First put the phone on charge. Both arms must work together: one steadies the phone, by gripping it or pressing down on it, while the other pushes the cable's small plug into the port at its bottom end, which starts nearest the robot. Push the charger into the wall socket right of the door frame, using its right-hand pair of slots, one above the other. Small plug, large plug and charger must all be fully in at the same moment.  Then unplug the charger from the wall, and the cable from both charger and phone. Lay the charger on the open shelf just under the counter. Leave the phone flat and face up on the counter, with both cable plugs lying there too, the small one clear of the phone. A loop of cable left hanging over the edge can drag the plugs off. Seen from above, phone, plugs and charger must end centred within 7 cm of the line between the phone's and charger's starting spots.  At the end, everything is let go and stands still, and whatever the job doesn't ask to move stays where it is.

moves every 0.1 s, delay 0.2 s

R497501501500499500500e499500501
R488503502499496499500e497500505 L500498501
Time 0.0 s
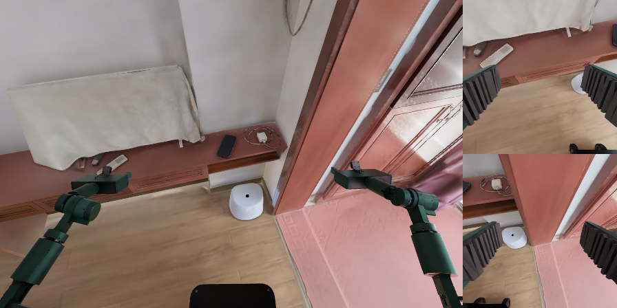C553 R614691374499567574600498503080e618641249 L384693373500568573600500500080e381641247 E500552

R477507503497492497500e496500511 L500498502
R467509505495488496500e494500516
R457510506494484495500e492499521
R449510506494480494500e490498524
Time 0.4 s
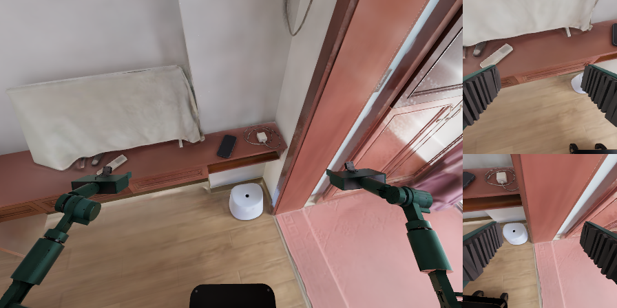C553 R606694375494571570599495514080e617641252 L384693373500568573600500500080e381641247 E500552

R443510504495476493500e489497527
R439509502495473492500e488495530
R437506499494470491500e487493533
R437503496495467489500e487491536
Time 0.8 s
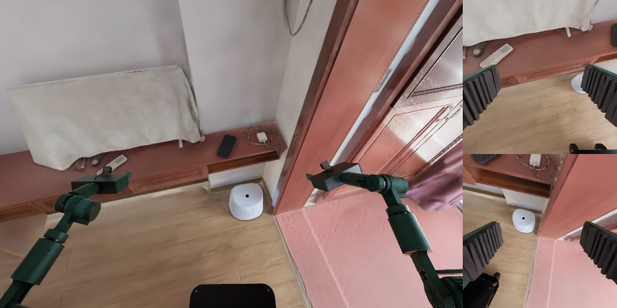C553 R583700376480579558586486549080e613640264 L384693373500568573600500500080e382641247 E500552

R441501493497466488500e487489535
R445499491497464488500e487487536
R452497489498463488500e486484537
R460495488499463487500e487483535
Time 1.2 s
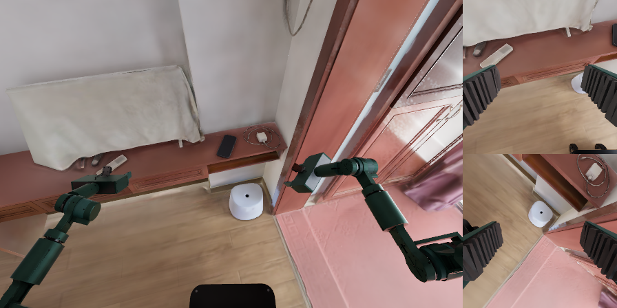C553 R558702372469588537546479587080e607635279 L384693373500568573600500500080e382641247 E500552

R469494487499463486500e487480535
R478492489499464486500e488479534
R486490491499466487500e489478531
R493490492499468487500e490478528
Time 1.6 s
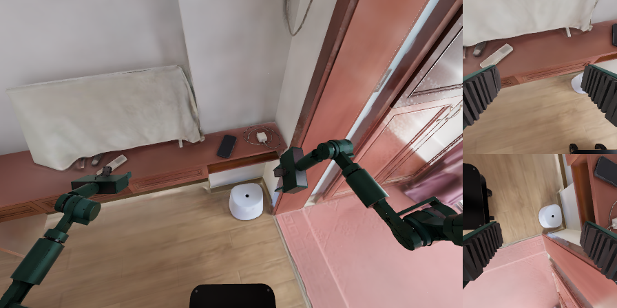C553 R545700366473595517487479597080e602627293 L384693373500568573600500500080e382641247 E500552

R500490494499471487500e491479525
R504489496498474488500e492479522
R507488498498477490500e493481519
R508489500499481491500e495484515
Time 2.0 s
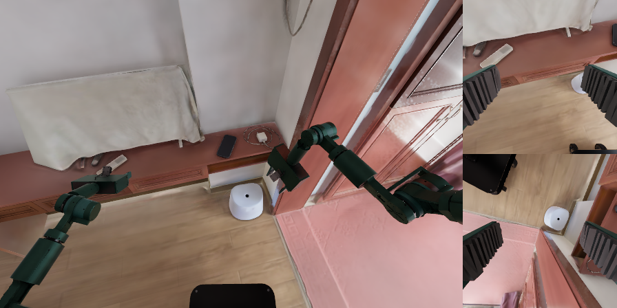C553 R545696362487599504442489581080e599619304 L384693373500568573600500500080e382641247 E500552

R507491501499486493500e496487512
R505493501499490495500e497490509
R503495501500494497500e498495505
R500498500e499499501
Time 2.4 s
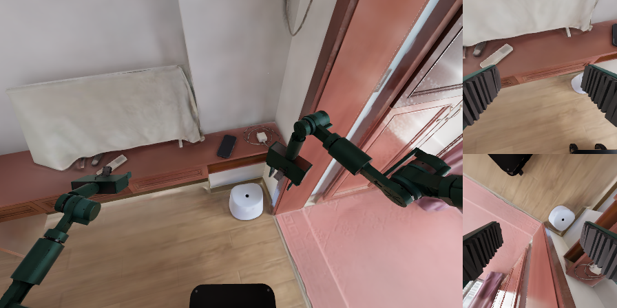C553 R549693362498600500425498566080e597613310 L384693373500568573600500500080e382641247 E500552

hold
R498499500
R498499501
R498500500
hold
L504501500e501500500
L516504503501503499500e504500501
L534507507503507498500e508501503
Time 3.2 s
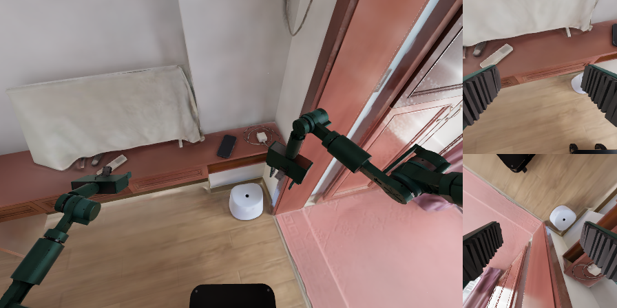C553 R549692362499600500423499564080e597612311 L384693373499568573600501500080e382641247 E500552

L550509509504510497500e511501504
L565510508505512497500e515501506
L578510506506514496500e518500507
L588509503508517495500e521500508
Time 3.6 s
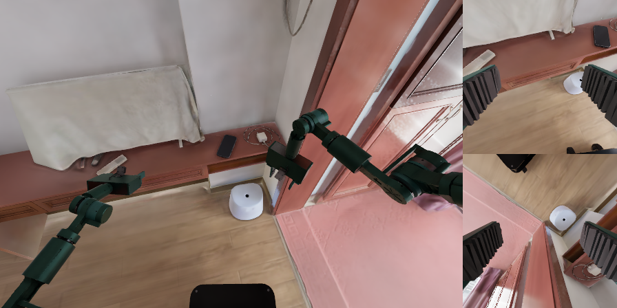C553 R549692362499600500423499564080e597612311 L405697376513563576599497486080e387641249 E500552

L596505498509518494500e523499509
L601502491509518493500e525498509
L604497485510518492500e526497510
L602491478511518492500e527496509
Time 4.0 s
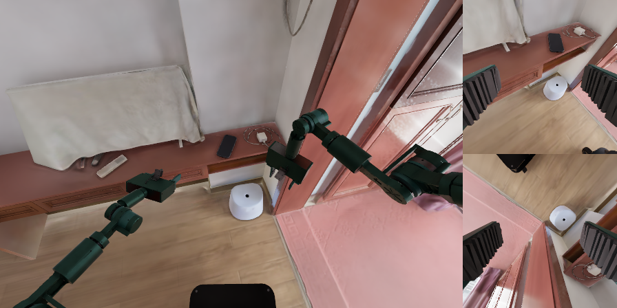C553 R549692362499600500423499564080e597612311 L446699376538551577591493459080e396641253 E500552

L598487471512519492500e527495509
L593483466511518491500e526494509
L584480462512517492500e526493508
L576478459512516492500e525493507
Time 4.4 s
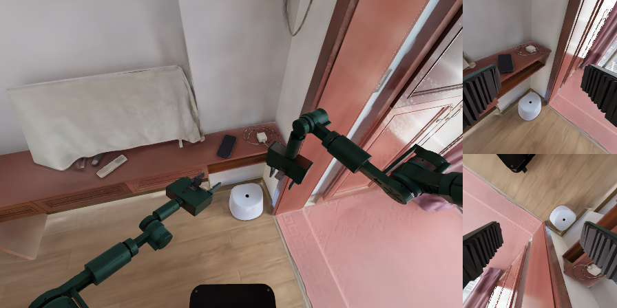C553 R549692362499600500423499564080e597612311 L488695364564532569575491434080e407639256 E500552

L563477460511515492500e523493507
L553477461510513492500e521493506
L544479464509511493500e519493505
L534481469508509494500e517493504
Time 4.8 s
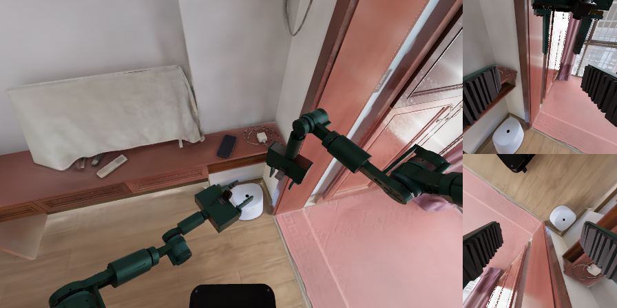C553 R549692362499600500423499564080e597612311 L519684344583510555555497417080e418636259 E500552

L525484475506508495500e513495503
L517488482504506497500e509496502
L509493490503503498500e505498501
L503498496e502499501
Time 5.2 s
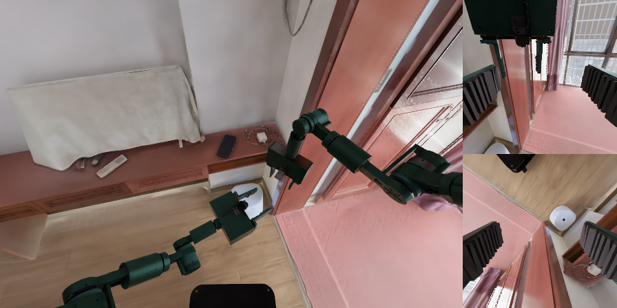C553 R549692362499600500423499564080e597612311 L529678334589501546546501411080e423634261 E500552

hold
hold
hold
hold
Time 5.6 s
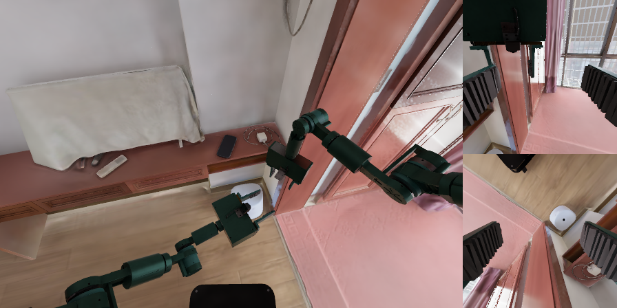C553 R549692362499600500423499564080e596612310 L530678334589500546546501411080e424633261 E500552

R497499502e497501499
R491496505501498501500e489504495
R486494507503497503500e482509489
R486493507503498503500e476511485
R492496504502500501500e471510482
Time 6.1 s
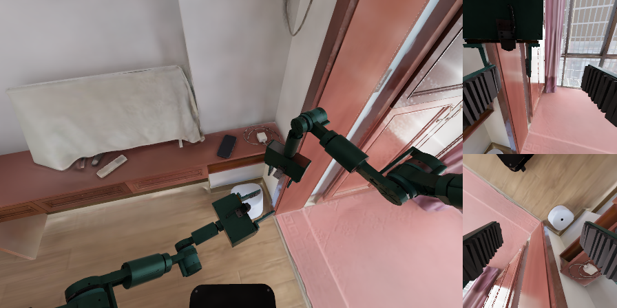C553 R546690365496600503422495562080e591613308 L530678334589500546546501411080e424633261 E500552

R499499501e469510480
R506504495498502499500e470508480
R511508489496503498500e475505483
R512509487496503498500e481505485
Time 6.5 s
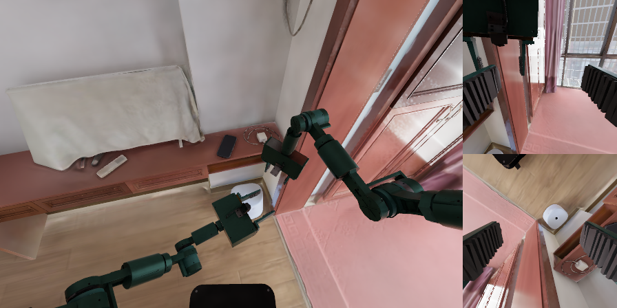C553 R545690366497600504422495562080e581617301 L530678334589500546546501411080e424633261 E500552

R509507491497502499500e489503490
R502502496e496501496
hold
hold
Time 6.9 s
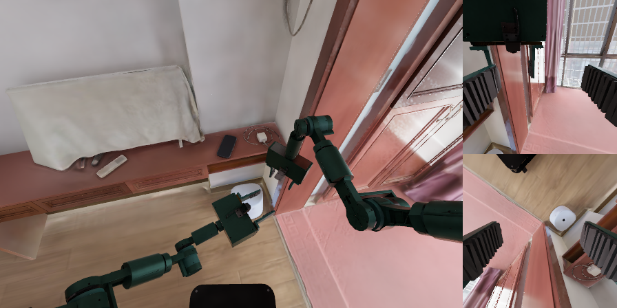C553 R549692362498600500423499564080e574619297 L530678334589500546546501411080e424633261 E500552

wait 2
B505502500
B510503499
B514505499
B517506499
B518506499
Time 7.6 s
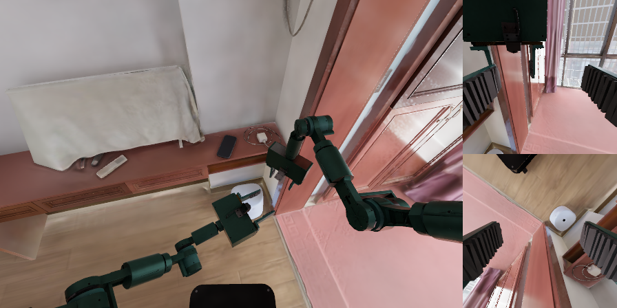C553 R549692363498600500423499564080e574619298 L529678335589500546546501411080e424633262 E500552

B518506499
B518506499
B518506499
B518506498
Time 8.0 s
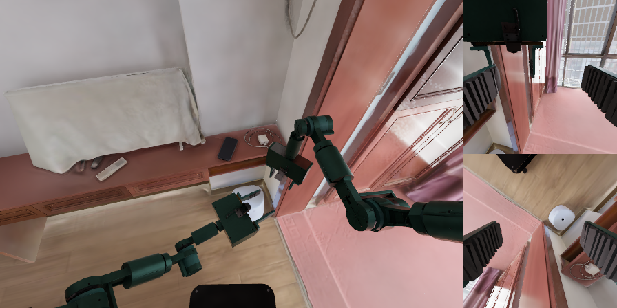C553 R546693363498600500423499563080e572619299 L527678335588500547547501412080e423634261 E500552

B518506498
B518506498
B518506498
B518506499
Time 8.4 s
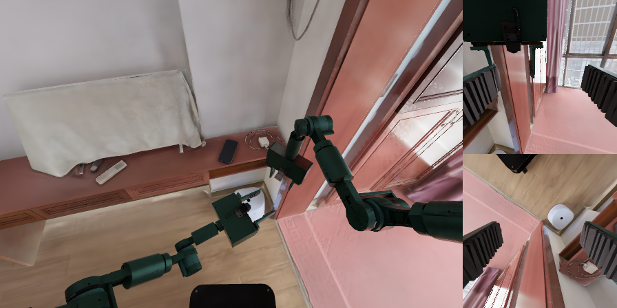C552 R547692364498600500423499563080e573618299 L528678336588500547547501412080e423633262 E500552

B518506499
B518507499
B518507498
B518507498
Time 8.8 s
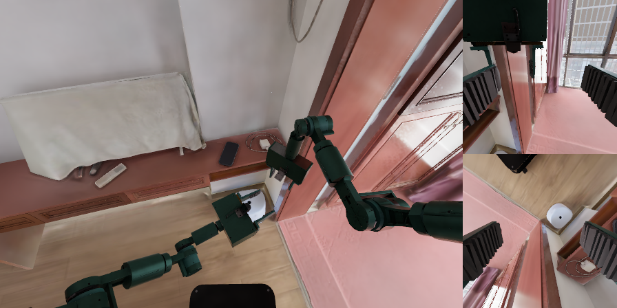C552 R547691365498600500422499563080e573617301 L528677337588500547547501412080e424632263 E500552

B518506498
B518506499
B518506499
B518506499
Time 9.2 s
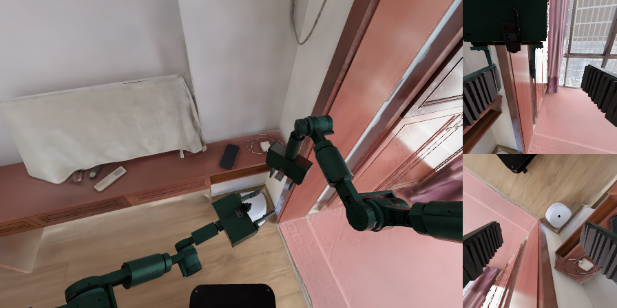C552 R550686367498600500424499565080e574612302 L530672339589500545545501411080e424627267 E500552

B518506498
B517506498
B517506498
B517506498
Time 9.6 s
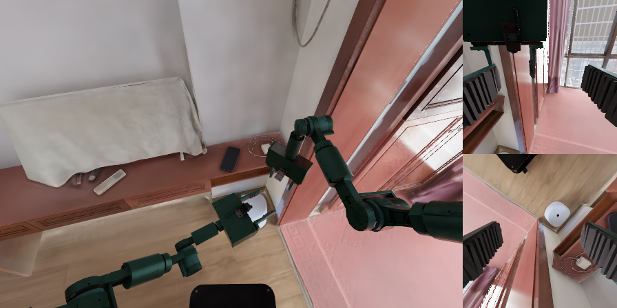C552 R546692364498600500423499564080e572619299 L527678336589500546546501411080e422633263 E500552

B518506499
B518506499
B518506499
B518507498
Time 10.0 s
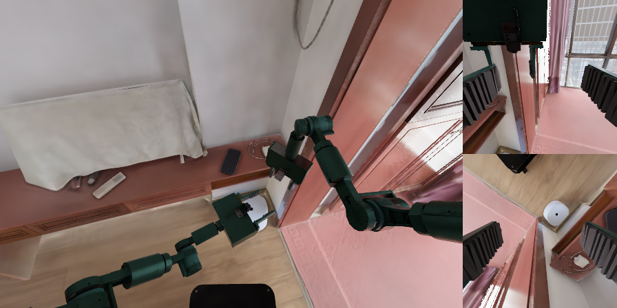C552 R546692364498600500422499563080e573618299 L528678336588500547547501412080e423633261 E500552

B518507498
B518507498
B518506499
B518506499
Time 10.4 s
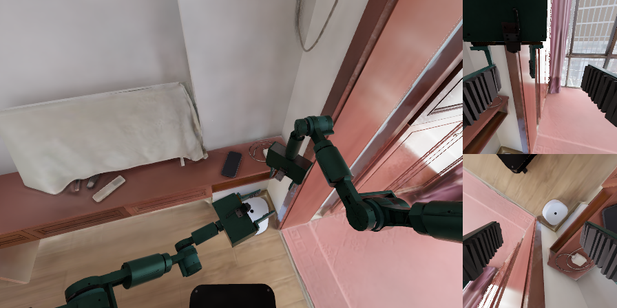C552 R546692364498600500423499564080e571618299 L527678336589500546546501411080e421633263 E500552

B518506498
B518506498
B518506498
B518506499
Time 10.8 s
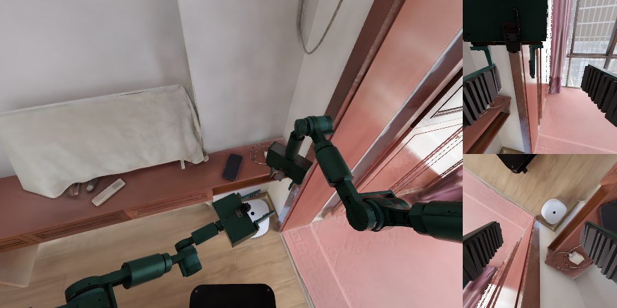C553 R549692362498600500423499563080e575619298 L531678334588500547547501412080e426633260 E500552

B518506499
B518506498
B518506498
B518507498
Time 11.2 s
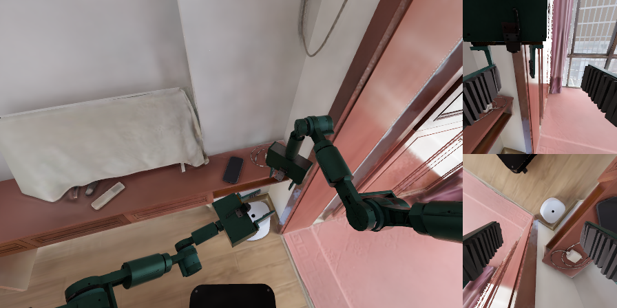C553 R547693363498600500423499564080e573619298 L528679335589500546546501411080e423634262 E500552

B518507499
B518507499
B518506499
B518506498
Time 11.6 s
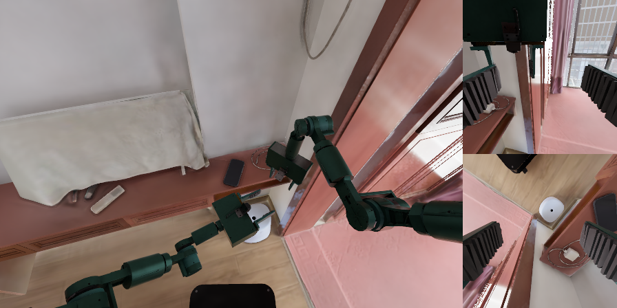C552 R547693369498600500423499564080e572619304 L528678342589500546546501411080e422634269 E500552

B518506498
B518506498
B518506498
B518506499
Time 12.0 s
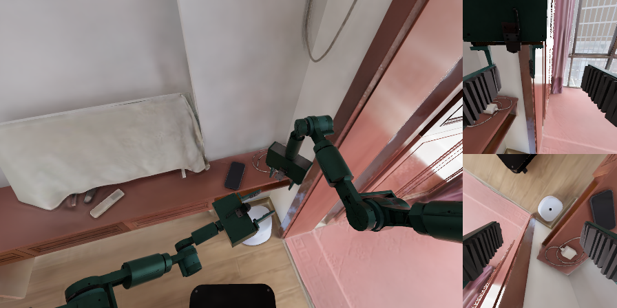C552 R546692364498600500423499563080e572618299 L527677336588500547547501412080e422633262 E500552

B518506499
B518506499
B518506498
B518507498
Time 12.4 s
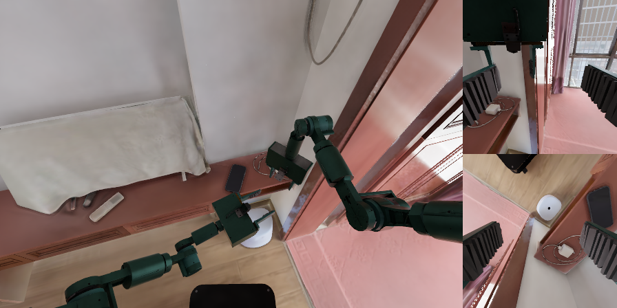C553 R551692364498600500422499563080e577618300 L532677336588500547547501412080e427633262 E500552

B518507498
B518507499
B517506499
B517506499
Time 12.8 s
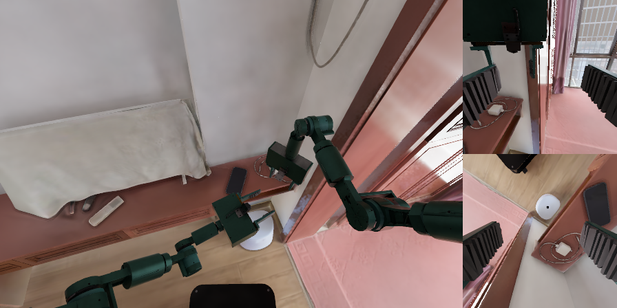C553 R548694361498600500422499563080e574620297 L529679333588500547547501412080e425635259 E500552

B518506498
B518506498
B518506498
B518506498
